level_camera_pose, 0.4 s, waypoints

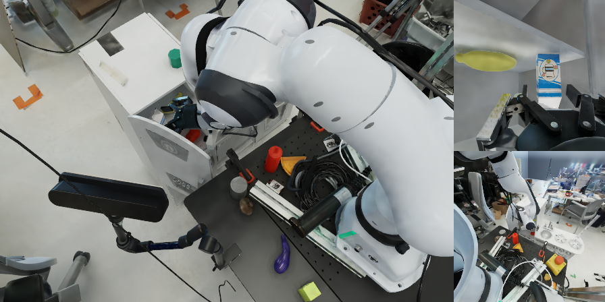R -231 912 561, -88 43 20, -22 -1 -98, 72. Camera 1212, -2 90 44, 100 2 0
R442728390412543520478499402072

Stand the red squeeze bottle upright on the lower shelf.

R472703378420558487507487401072
